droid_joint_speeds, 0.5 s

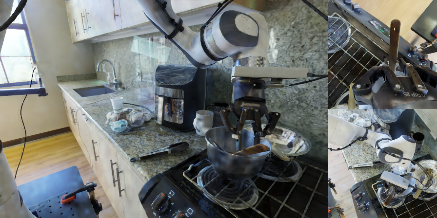R joints 10 24 -33 -102 -13 108 -56, 509 -273 202, -38 -31 -87, -63 77 1, 36. Camera 134 -414 420, 59 74 -33, 78 -62 -1

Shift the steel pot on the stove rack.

[0.00, 0.00, 0.00, 0.01, 0.01, -0.01, 0.00, 0.59]
